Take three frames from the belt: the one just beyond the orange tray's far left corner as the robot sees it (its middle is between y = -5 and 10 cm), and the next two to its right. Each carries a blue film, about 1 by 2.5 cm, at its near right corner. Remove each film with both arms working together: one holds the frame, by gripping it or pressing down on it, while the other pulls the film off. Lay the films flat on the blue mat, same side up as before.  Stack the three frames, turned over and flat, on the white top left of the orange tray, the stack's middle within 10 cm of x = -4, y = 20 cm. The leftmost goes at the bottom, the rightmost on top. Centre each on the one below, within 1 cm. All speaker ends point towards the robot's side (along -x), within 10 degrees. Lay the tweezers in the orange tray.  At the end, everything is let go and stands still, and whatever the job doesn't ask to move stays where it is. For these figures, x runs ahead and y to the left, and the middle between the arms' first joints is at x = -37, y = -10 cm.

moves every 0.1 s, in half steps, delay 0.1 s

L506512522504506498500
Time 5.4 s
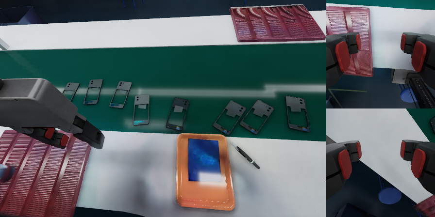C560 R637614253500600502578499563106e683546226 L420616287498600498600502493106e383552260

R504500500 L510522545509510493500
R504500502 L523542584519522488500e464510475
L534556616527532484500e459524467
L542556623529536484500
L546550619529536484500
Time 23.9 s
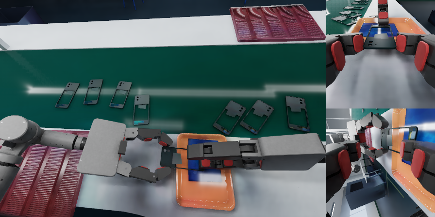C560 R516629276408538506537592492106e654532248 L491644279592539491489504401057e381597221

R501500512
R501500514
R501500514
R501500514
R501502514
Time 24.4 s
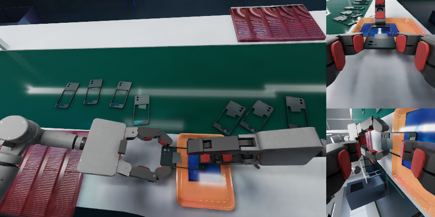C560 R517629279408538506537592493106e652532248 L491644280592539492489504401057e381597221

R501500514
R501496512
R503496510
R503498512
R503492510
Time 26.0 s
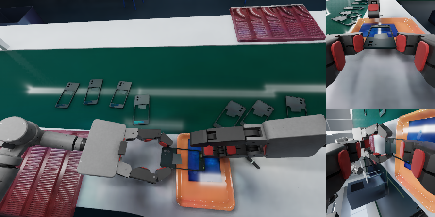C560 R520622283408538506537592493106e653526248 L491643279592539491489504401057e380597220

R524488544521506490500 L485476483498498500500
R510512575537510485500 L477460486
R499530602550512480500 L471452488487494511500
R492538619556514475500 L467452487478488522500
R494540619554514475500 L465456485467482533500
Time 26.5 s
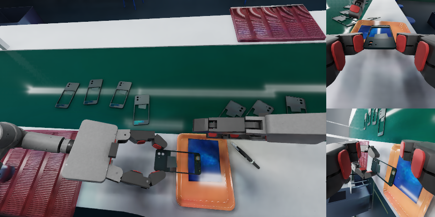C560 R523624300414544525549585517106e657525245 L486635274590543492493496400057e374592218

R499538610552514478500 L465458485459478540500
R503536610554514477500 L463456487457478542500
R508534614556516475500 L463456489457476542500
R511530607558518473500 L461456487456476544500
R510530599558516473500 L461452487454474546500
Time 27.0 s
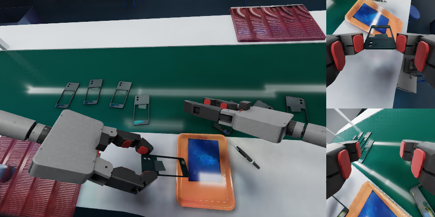C560 R522631330429540558569555547106e658557240 L477624270572568486520460411057e365574231

R509522586558516475500 L463456489454474544500
R504512574558516475500e409668399 L465464487455478542500
R507502556550516478500 L463474485462476543500
R512496543541518481500 L462476483468474545500
R537488539517532489500 L458484481474470548500
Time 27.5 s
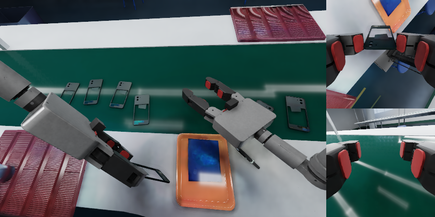C560 R525633351446518582584513552106e639597220 L466616266545584469559446440057e375553255

R563486535496544498500 L454492480480468552500
R586488519480552506500 L450496480484468552500
R598492502475556510500 L450496478484468552500e569482538
R598502476473554510500 L452500478482470552500e581498537
R591506458473550510500 L454504480482470552500
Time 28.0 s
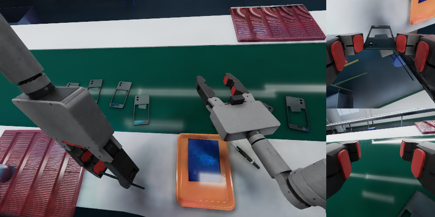C560 R547630355489528595598517506106e614605208 L453614260511591460594477474057e391542267

R588506430473552512500 L465504485487478539500
R589506408471556512500 L475502490492484527500e543512512
R575510393473552510500 L488500495497492512500e529520506
R563508386475548510500e429462512
R539512420485532507500e472472528
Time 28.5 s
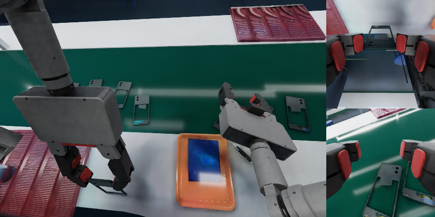C560 R568634331527552581588522457106e592601203 L447614257497589454599497487057e402542271

R523514458492518503500
R509514483496508500500
R504512496e518498523
R502506500e522500524
hold
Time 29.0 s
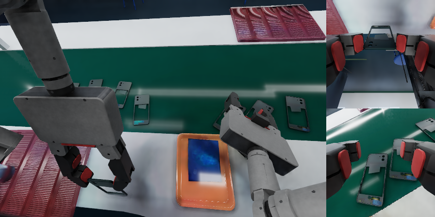C560 R571636326533555577583521449106e590598207 L447614257497589454599497487056e402542271

hold
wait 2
R500512500 L501506506
R502522500 L503512510
R502530502e525506514 L502514522502500500500
R502534500e530504518 L503512534504500500500
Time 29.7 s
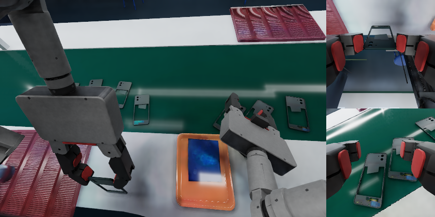C560 R571639326533555577583521449106e591598208 L447615259497589454599497487056e402543271

R506528501 L504510546508500501500
R506520501 L505510554510500499500
R512512503 L507512558510500499500
R518506504e533506515 L505514558510500499500e522504504
R526502504e542506521 L507516554510500499500e522508504
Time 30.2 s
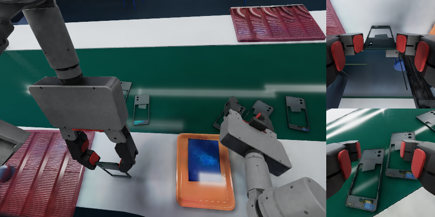C560 R573644326532555577584521450106e597600210 L448619273497592462599497487056e406542272

R532502501 L504518550508500499500
R538502499 L504522550508500499500
R538500499 L504526552510500499505
R530500497e539506509 L504528546510500499505
R524500498e533504509 L503532540508500499505
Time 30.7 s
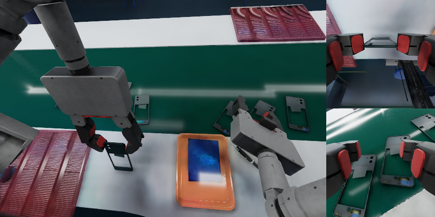C560 R581644327533555577584521449106e604601213 L449624285498595469599498487048e409543272

R506494499 L503540538510500499500e510532497
R490486501 L503544538512500499500e506542496
R478474500502496498500 L503550534510500499500
R476462500504494496500e495490514 L503552530510500499500
R458468498513484483500 L502552524510498499500
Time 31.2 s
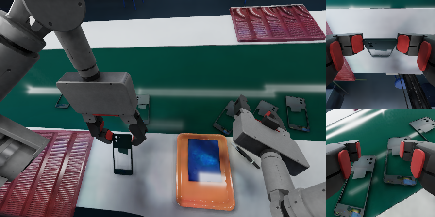C560 R580640326532554578585520451106e606601214 L451636295499598479599498486048e410551271

R438478497522476472500 L500550518510498499500
R425486494525470466500 L499542512508500499500e493542487
R421484495527468464500 L501536510508500499500e497538488
R444498497520478474500 L501520506
R470508501511488487500 L500506500
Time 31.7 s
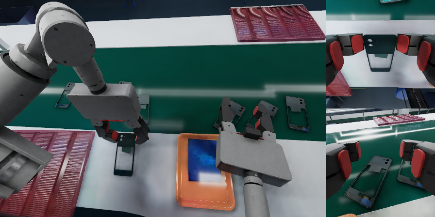C560 R564636325524531592596504474106e606602211 L451646298499599485599498487049e407558269

R488514503504494496500e502500500
R498514502
R500508502
hold
hold
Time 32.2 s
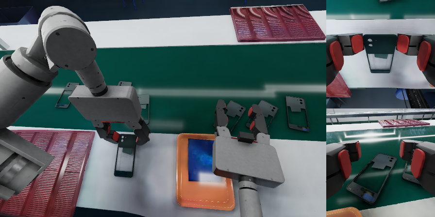C560 R562639326521527594597502477106e605602210 L451646298500599485599498486049e407559268

hold
R498510502502500500500 L500502498498500502500
R496518504504500498500 L498504498496498502500
R495530508506500498500 L498504498496496500500
R491540511508500497500 L500504496496496500500
R493536509
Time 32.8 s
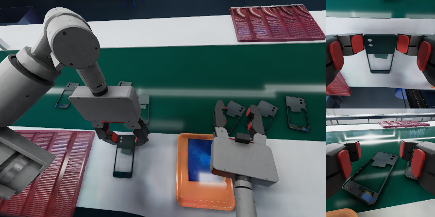C560 R561644327522523595597501477106e603602209 L449648297498598483599500489049e408559269

R490528505
R486518503502498500500 L500500500500500500540
R478508504 L500500500500500500540
R470502505500496502500 L500500500498500500540e510508499
R466502507500492502500e493502493 L500500500498500500523e512508499
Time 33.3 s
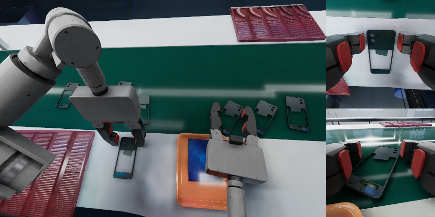C560 R558648329521520596598500478106e597601208 L450648297499598482599499490087e408559269

R474502506500494502495e495502490 L500500500500500500518
R480502504500496500495
R490504501500498500489
R498504498500500500489
R500504498498500498489
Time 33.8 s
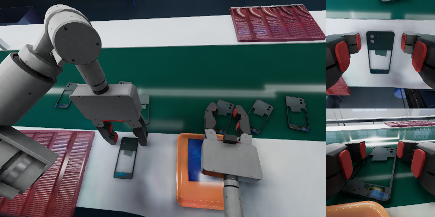C560 R552648330517520597598501482083e595600207 L450647298499598483599499489106e409559269

R500504500498500502489
R502504502500500500489
R502504502500500500489e495502490
R500502504500500500489
R503502508500500500489
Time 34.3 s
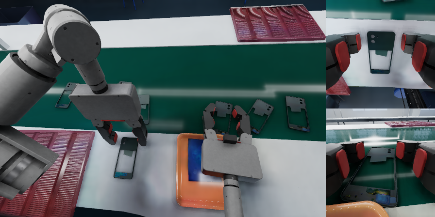C560 R552649330517520596598501482063e595601206 L450647298499598483599499490106e409560269

R503502508500500500489
R501500506498500500489
R501498506498500500489 Le508508497
R503498508500500500489 Le508510497
R502482506496500502495
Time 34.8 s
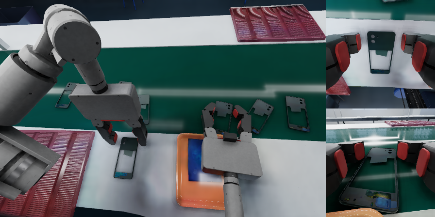C560 R552649332517521596598501483054e596601207 L450647298499598483599499490106e410560269

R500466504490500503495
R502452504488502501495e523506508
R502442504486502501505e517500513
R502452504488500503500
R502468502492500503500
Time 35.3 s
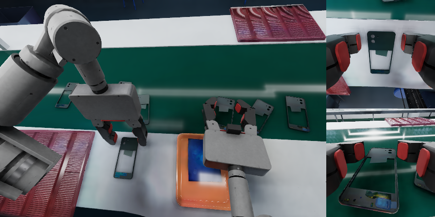C560 R552638333516530594598501482029e600601209 L450647298499598483599499490106e410561269

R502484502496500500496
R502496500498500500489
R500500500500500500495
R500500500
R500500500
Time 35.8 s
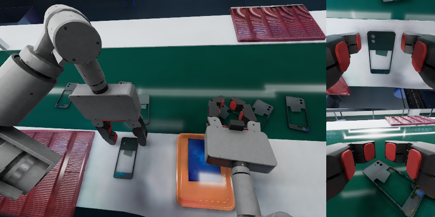C560 R553635333516533593598501482004e601601211 L450647298499598483599499490106e410561269

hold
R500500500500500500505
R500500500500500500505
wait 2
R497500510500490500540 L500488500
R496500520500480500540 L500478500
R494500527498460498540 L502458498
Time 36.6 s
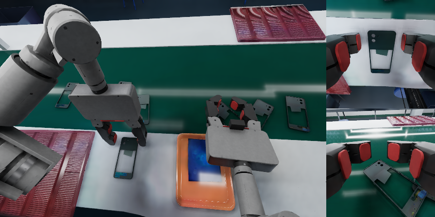C560 R552635334512533594599502487029e608601212 L450646298499598482599499489106e410560269

R490500529498446498540 L504444498500502496500
R495500510500438498540 L511448489500514482500
R499500490498436498533 L520460478499524470500
R508502471498444498518 L525472468498532458500
R513502461498452500506 L531478461498536452500
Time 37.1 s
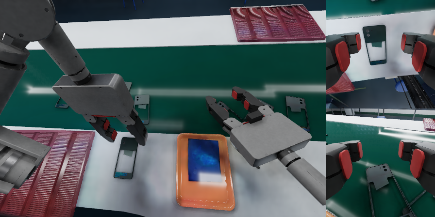C560 R550634336461533586591501541106e654591219 L454633294516597481594479474106e403559267

R507510469498468500500 L531480459498538450500
R507516483500482500500 L533480459498538448500
R501516494500492500500 L531484463508536451500
R500512498 L531486465516534454500
R500506500 L526496470527530462500
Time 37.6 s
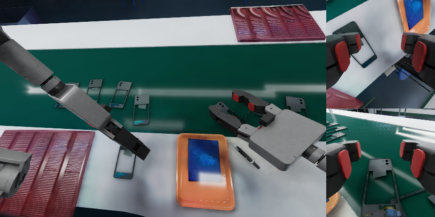C560 R551637331448534578583501556106e670580219 L463629284549583474562446443106e389570255

L520502476535524465500
L518506474541522464500
L518506472545524464500
L520508472547524464500
L522506474547524464500
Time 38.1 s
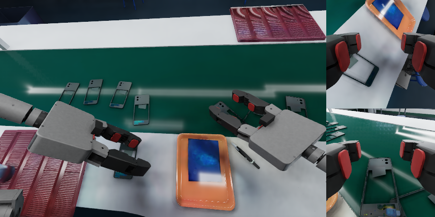C560 R550637331447534578583501556106e670580219 L468629279569572489532457416106e380586236

L520506472545524464500
L522506472545524462500
L522508474545524462500
L522506476543524464500
L521510482530516475500
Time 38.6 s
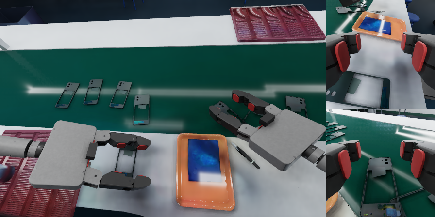C560 R550637331447534578583501556106e670580219 L473631272589545497498496400106e384600213

L519514488519508484500
L514514495507504493500
L508512499
L504506500
hold
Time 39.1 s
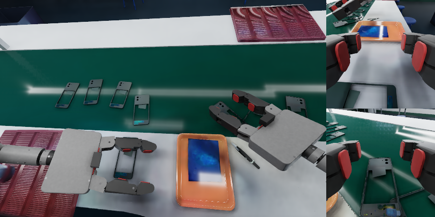C560 R550637331447534578583501556106e670580218 L476634270592539496494503400106e387604208

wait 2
R504506498504496504500
R505510494508490505500
R513522487511484509500
R515524485515480511500
R513538485511486507500
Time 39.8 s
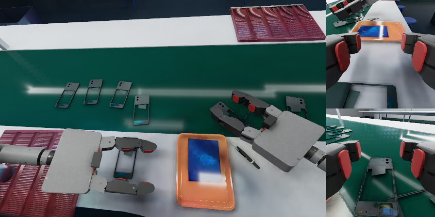C560 R552640330438524574577502564106e671587209 L476634270592539496494503400106e387604208

R507544487506492503500
R499534492
R498528496
R498518498500500500495
R500512500500500500495
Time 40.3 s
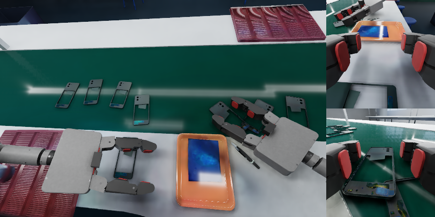C560 R553648328435521573575501566099e666597199 L476634270592539496494503400106e387604208

R498508498500500500489
R498504500500500500489
R500502500500500500489
R500504500500500500489
R500502500500500500489
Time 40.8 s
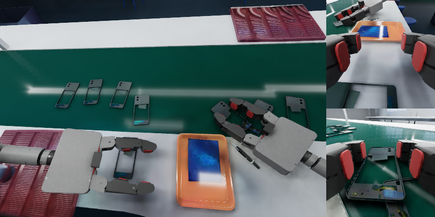C560 R553648328435520573575501567074e665598198 L476634270592539496494503400106e387604208

R500502502498500500489
R496500504500500500489
R494498504500500500489
R494500502500500500489
R496500504500500500489
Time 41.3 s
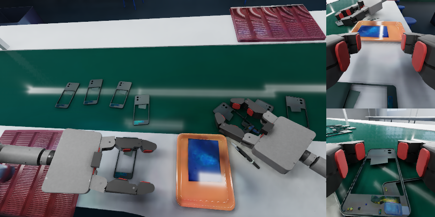C560 R552649329435520573575501566054e664597199 L476634270592539496494503400106e387604208

R496498504500500500495
R496496504500500500495
R496482504496500496495
R496464504494500495505
R503446508491500491500
